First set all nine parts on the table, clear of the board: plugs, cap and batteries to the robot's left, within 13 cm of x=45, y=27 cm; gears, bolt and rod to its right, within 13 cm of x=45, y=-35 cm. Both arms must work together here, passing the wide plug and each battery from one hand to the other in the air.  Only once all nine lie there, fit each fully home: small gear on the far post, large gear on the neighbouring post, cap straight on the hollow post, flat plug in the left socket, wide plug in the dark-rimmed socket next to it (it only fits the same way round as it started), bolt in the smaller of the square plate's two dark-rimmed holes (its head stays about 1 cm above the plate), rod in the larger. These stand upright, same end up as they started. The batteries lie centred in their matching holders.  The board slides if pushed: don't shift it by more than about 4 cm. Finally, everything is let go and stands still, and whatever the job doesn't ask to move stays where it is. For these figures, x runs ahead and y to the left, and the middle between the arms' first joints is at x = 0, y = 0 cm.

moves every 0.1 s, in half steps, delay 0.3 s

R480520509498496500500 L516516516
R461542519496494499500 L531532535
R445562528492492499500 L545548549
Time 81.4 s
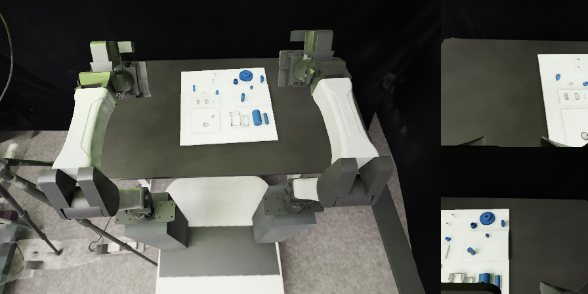C562 R554651391498564577600500503074 L428656383498569573600499504072

R439586532486492498500 L551566556494498499500
R445598530482494497500 L547576555492494499500
R447596529484494498500 L543576553492492499500
R447590529488494498500 L541574552494492499500
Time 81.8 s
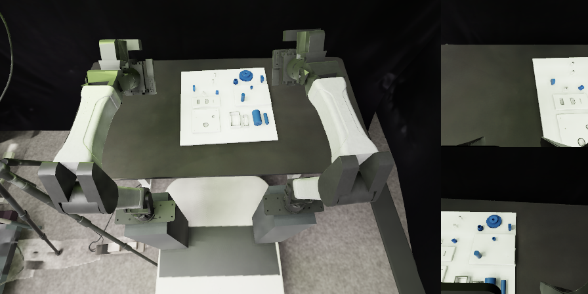C562 R546654395493563577600500509074 L435658389500567574600500501072

R445586530490494499500 L543572553496492499500
R445586528488494498500 L543572553496492501500
R443588528488494498500 L547570553498492502500
R446590527488494498500 L547566555498492500500
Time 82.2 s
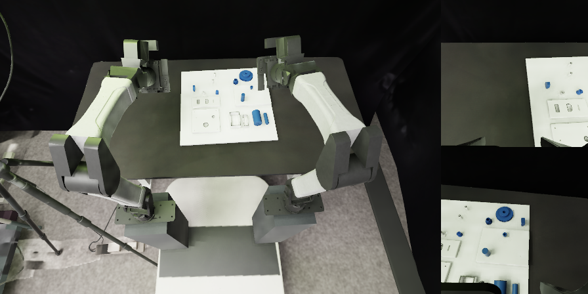C562 R537666400489568573599500515074 L442667397499569573600500501072

R444588526488494498500 L546558557500494500500
R446588527490494497500 L546550561502494498500
R446586527490494497500 L547546563504494499500
R456588524494496499500 L549548564502494498500
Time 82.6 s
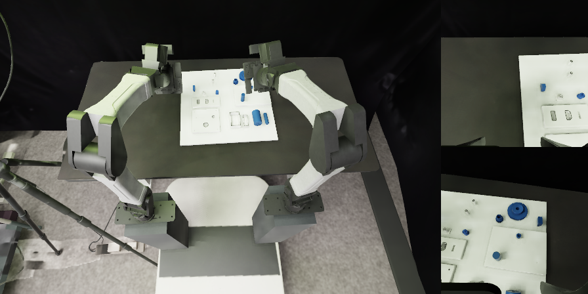C562 R528677405486572568598500520074 L450678404498571570600501502072

R467586521 L550552560502494500500
R482562516 L534540541
R492544503 L529540535
R497534495 L526538532
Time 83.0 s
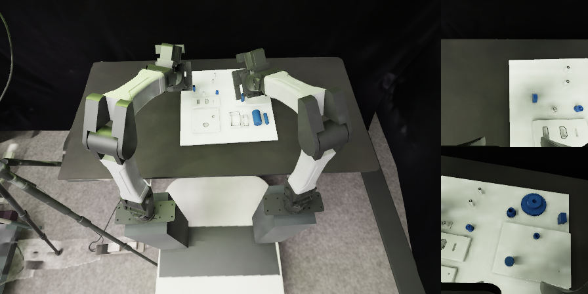C562 R521689408484574565597500524074 L458684414498570571600500503072

R499530492 L529538539
R500532488493502495500 L525536526
R502534484491500495500 L520538517
R502534484491500495500 L516536512
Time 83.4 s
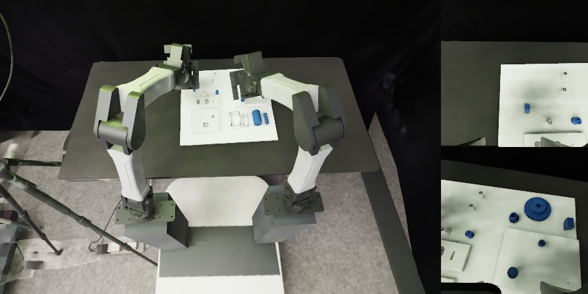C562 R519691411483572567597501524074 L462688419497570572600500504072

R504528486492500497500 L514534516
R505514493 L514536514496496499500
L515534510
L515534510
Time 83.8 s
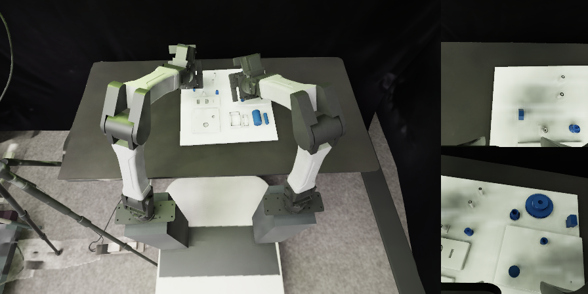C562 R519695409484575565597500523074 L465691422497570572600500504072

L515534508
L513536508
L510532503
L506528501
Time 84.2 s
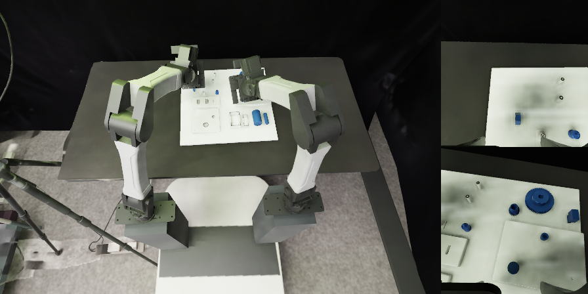C562 R520695409485575564597500523074 L466693423497570572600500504072

L506522501
L506522501
L506522501
L506524499
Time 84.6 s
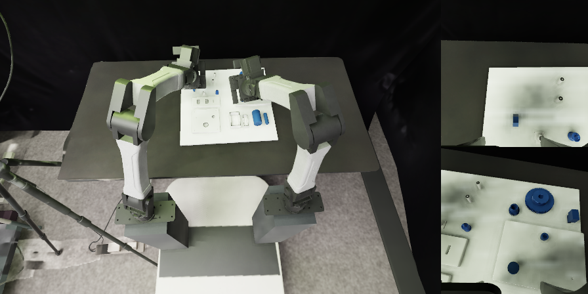C562 R520695409485575564597500523074 L466694424497570572600500505072

L504522499
L502516498
L498506500
hold
hold
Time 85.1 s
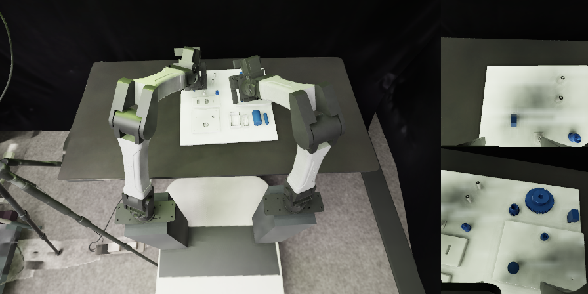C562 R520695409485575564597500523074 L467697424496571570600500505072

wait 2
R498502514502502500460 L498506514502502500460
R497506524504502501460 L497514524502502500460
R496510530504502501474 L495518532502502500469
R496512528 L497518524502502500491
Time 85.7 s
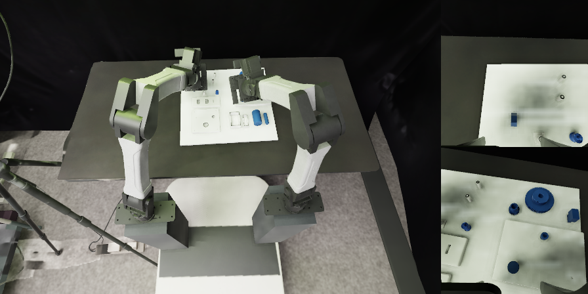C562 R520695408485575564597500523061 L467697424496571570600500505059

R499516524502502500512 L493516517502504500510
R499512524 L492512515
R499510524 L491514517
R499508524 L492514513
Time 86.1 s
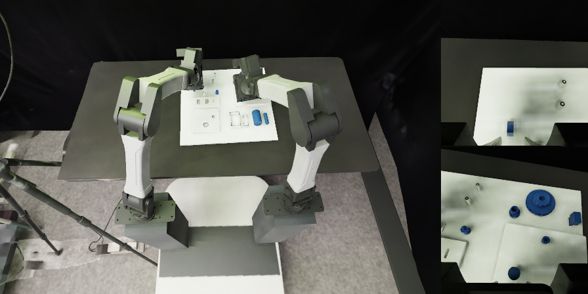C562 R519697410485575564597500523034 L468700427496570571600500505030

R501512524 L494518511
R501514524 L494516511
R501514524 L496516512
R499510520 L497510510
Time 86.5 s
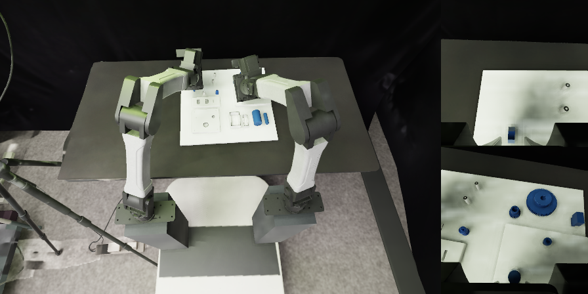C562 R519698411485576564597500523034 L468702429496569572600500506030

R499506520506500501500 L495506507
R499502518506500503500 L495502505
R499502518 L495502505
R500504516 L495504503
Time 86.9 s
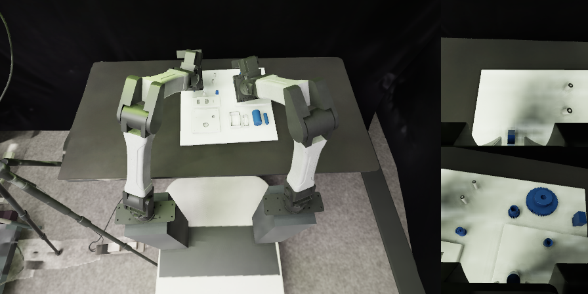C562 R519699412485576564597500523034 L468703430496569572600500506030

R500506514 L496504501
R500504512 L496504501
R501502508 L498504502
R499500506
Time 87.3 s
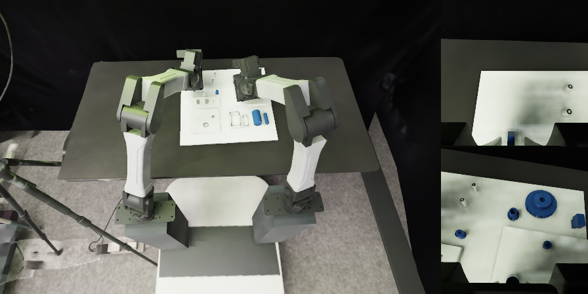C562 R519699413485575565597500523034 L467703430497569572600500505030

hold
hold
hold
hold
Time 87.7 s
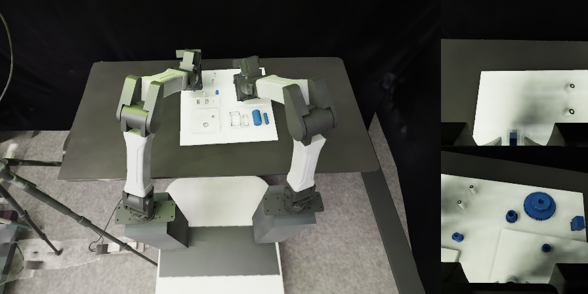C562 R519700415485574566597500522034 L467704431497570572600500504030

hold
R500500498500500500472 L500498500500500500471
R500500498500500498472 L500498500500500500471
R500500498500500498485 L500498498500500500485
R500500498500500498493 L500500498500500500494
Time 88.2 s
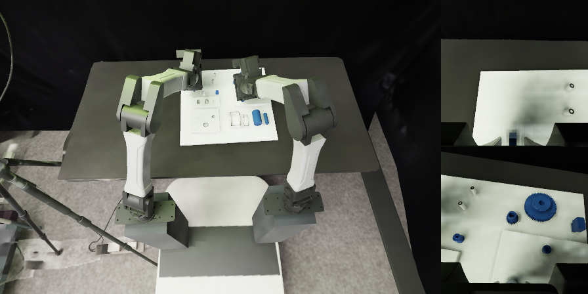C562 R519700415485574566597500523022 L467704431497570572600500504016

R500500498500500500493 L500500498500500500494
R500500498500500500493 L500500498500500500494
R500496498 L500486498
R500490498 L500470498
R500486498 L490446499
R500480498 L482424497
R500476498 L454430493
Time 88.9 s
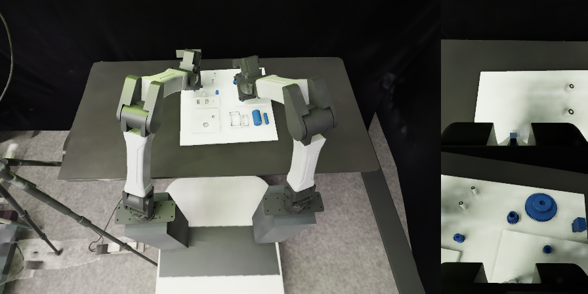C562 R519700415484574566597500523014 L467703431497570572600500504007

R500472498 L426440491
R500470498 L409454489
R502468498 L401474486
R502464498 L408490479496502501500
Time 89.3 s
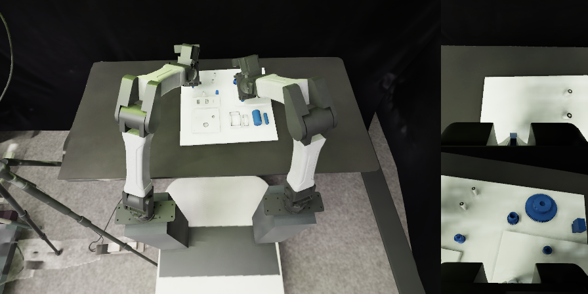C562 R518699415484574565597500523014 L463697432498569572600500504000

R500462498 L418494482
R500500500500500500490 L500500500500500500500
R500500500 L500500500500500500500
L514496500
